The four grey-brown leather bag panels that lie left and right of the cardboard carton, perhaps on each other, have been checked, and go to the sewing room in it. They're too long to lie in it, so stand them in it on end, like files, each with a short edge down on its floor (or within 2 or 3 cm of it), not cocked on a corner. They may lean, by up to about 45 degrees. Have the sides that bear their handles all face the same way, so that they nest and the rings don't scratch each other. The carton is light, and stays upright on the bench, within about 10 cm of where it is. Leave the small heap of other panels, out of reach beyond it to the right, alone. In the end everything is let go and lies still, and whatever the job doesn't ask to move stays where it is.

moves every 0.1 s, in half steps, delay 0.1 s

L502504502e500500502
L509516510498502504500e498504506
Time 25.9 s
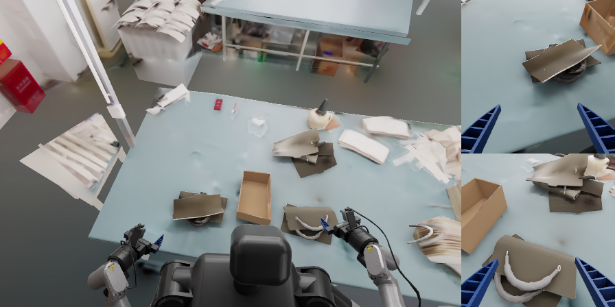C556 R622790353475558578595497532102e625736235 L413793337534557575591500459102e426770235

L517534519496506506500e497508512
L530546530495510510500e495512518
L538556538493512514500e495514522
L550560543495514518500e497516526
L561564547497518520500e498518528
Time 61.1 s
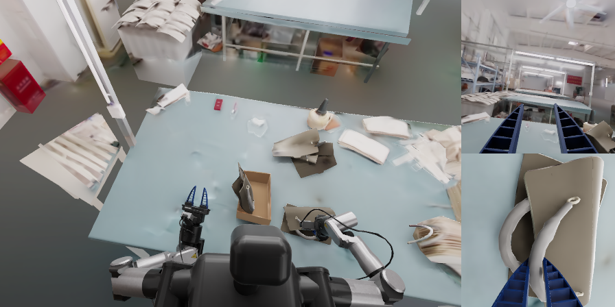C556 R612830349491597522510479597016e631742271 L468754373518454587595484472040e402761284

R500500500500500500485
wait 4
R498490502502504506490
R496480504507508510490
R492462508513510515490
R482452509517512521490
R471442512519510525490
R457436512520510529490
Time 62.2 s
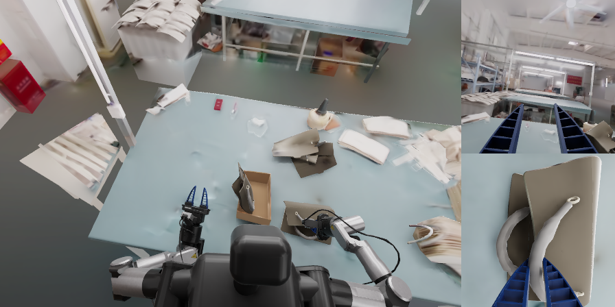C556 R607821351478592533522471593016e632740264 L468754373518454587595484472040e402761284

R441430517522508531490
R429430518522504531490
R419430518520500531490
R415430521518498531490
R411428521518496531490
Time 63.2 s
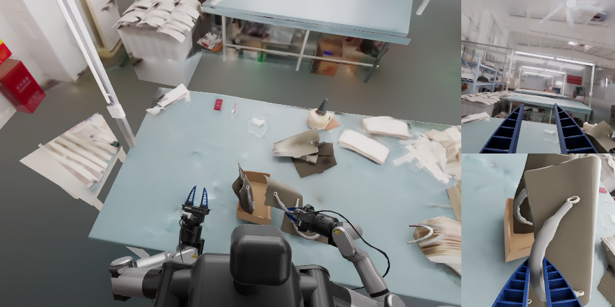C556 R565787359434553553539464585016e627749257 L468754373518454587595484472040e402761284

R425438518510490538490
R433446516508490538490
R447458515506490536490
R453464511504490538490
R462476510502490538490
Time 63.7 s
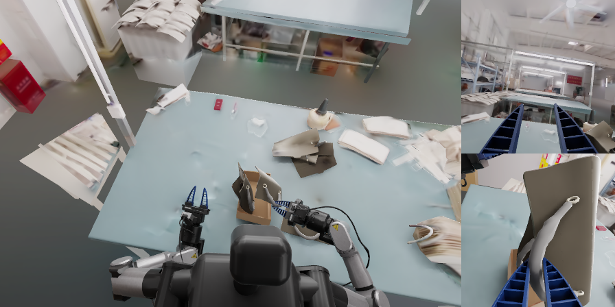C556 R549775362416525548542472587016e620761262 L468754373518454587595484472040e402761284

R468486508500490534490
R482492509499494522490
R486496507499494520490
R486500503499494520490
R486504503497494520490
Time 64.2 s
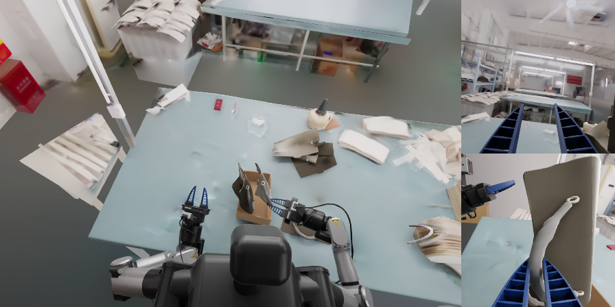C556 R544773363409506542540482590016e613769267 L468754373518454587595484472040e402761284

R488500503499496516490
R490502505499496512490
R492502502499496512490
R492504502499496512490
R492504500499496512490
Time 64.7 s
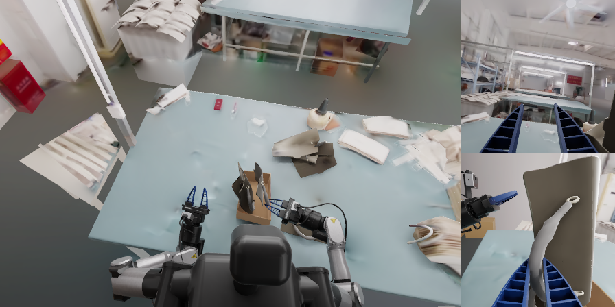C556 R542775363408496538539488592016e608773270 L468754373518454587595484472040e402761284

R496500502500498508490
R500496502
R500494502
R500496500
R500496500
hold
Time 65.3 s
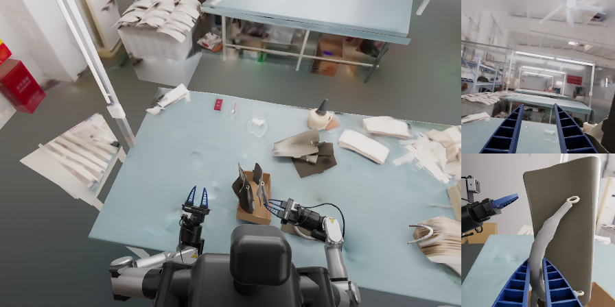C556 R541775363408493538538490592016e606774271 L468754373518454587595484472040e402761284

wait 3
R501512514498502500490e496502506
R498550544492512498490e483510519
R494598574486520495490e468518532
R484634581482522493490e456522540
R476646573479522491490e452520545
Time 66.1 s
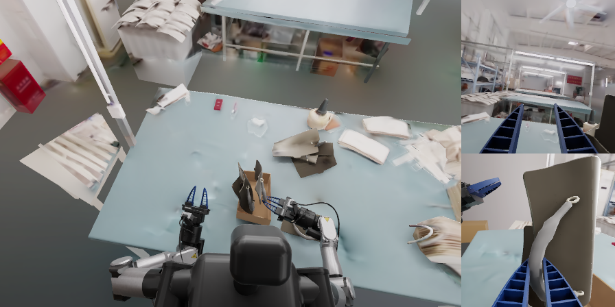C556 R541792376413499549549495587016e602777276 L468754373518454587595484472040e402761284

R469634552479516489490e456516538
R473590527485508491490e471508526
R487536511494502496490e489502513
R496508502
hold
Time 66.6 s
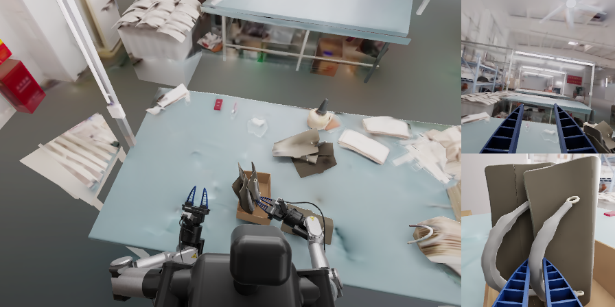C556 R536810383417509555555501583016e595779282 L468754373518454587595484472040e402761284

hold
hold
R500502498500500500525
R500502498500500500525
R500502498500500500520
hold
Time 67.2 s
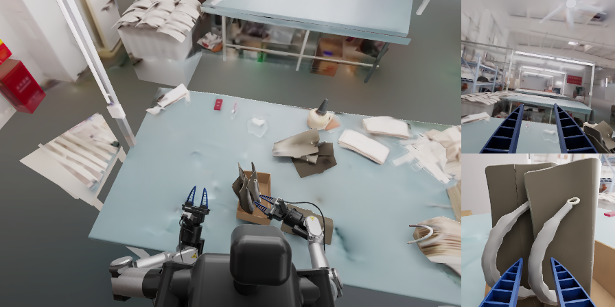C556 R536810383417509555555500583039e595779281 L468754373518454587595484472040e402761284

hold
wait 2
R514498491
R527494485
R545482476
R552470467
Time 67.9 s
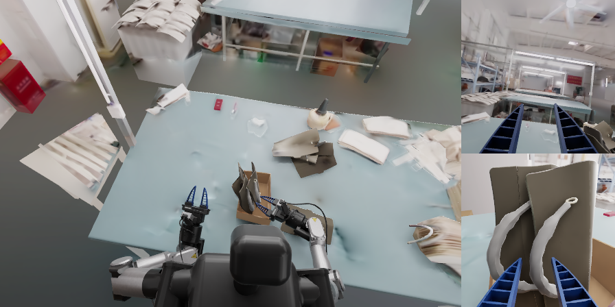C556 R541809380417508555555501583039e598778278 L468754373518454587595484472040e402761284

R558458463
R558452463
R548452469
R539454474
R521472485
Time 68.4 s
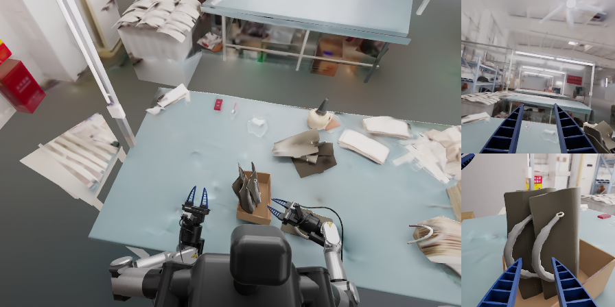C556 R553797372417508555555501583039e606774270 L468754373518454587595484472040e402761284

R508492496
hold
hold
R500506496498498496500e506496502
R501522486491494486500e518486501
R506544472485490473500e532474498
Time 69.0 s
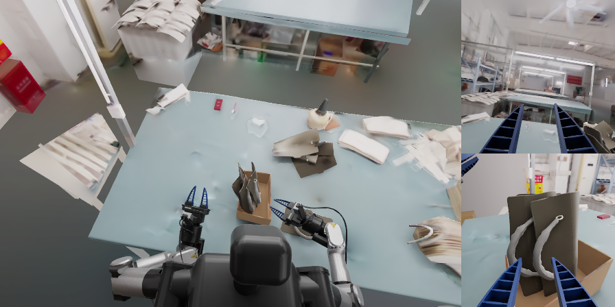C556 R554798370416513553554501584039e610771268 L468754373518454587595484472040e402761284

R516562457480486461500e546460498
R531576444475484449500e556448497
R553584435475484441500e560434497
R572582430474486435500e562424497
R590578427476490431500e560414497
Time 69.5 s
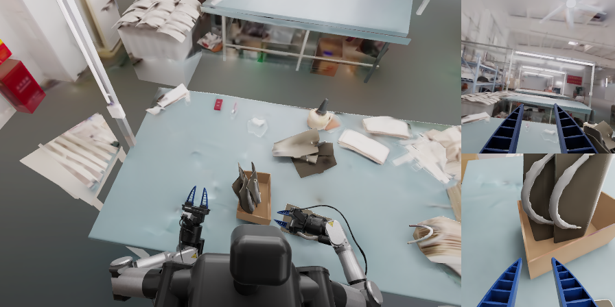C556 R565818356429560536544498590039e622758267 L468754373518454587595484472040e402761284

R602560430482492433500e554408499
R611544434484492435500e548404501
R609526442489494439500e538406506
R599510451495494446500e530410504
R584500459498492456500e520418505
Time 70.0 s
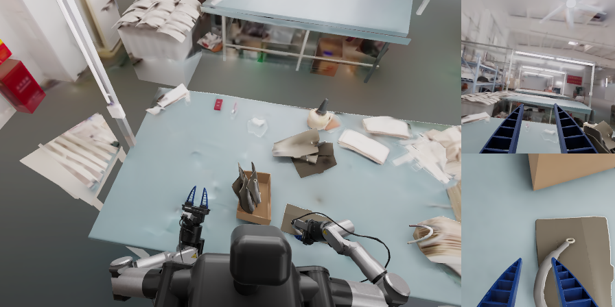C556 R593828342472593525536486592039e633737268 L468754373518454587595484472040e402761284

R568494468500494464500e514432507
R549490477501496474500e508448506
R525494485499496486500e504468502
R510498493e502486502
hold
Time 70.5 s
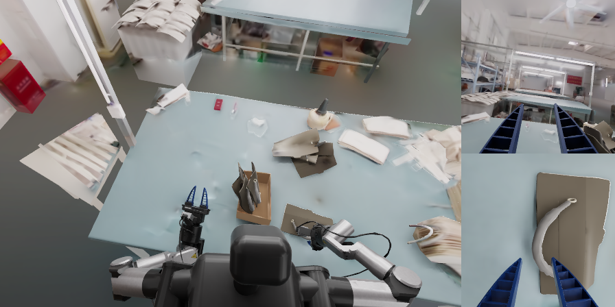C556 R604827337490597524529480593039e636726269 L468754373518454587595484472040e402761284

hold
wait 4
R498522506
R499542510
R496536504
R496530506500502498500
